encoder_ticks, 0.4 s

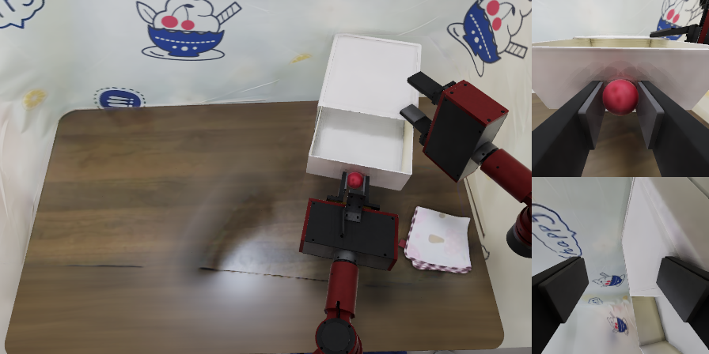R joints 127 -126 -71 -46 43 20 4, 573 18 270, 83 53 -18, -15 -10 -98, 66. L joints -69 -104 145 -93 95 42 -74, 440 118 189, 96 -19 -21, -19 -98 1, 28. Camera 152 247 831, 42 4 -91, 3 -100 -3
3496,620,1243,1526,2536,2278,2089,66,1268,860,3693,987,3129,2523,1208,28

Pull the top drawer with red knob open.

3495,620,1245,1527,2533,2279,2090,67,1324,869,3703,946,3167,2514,1211,23
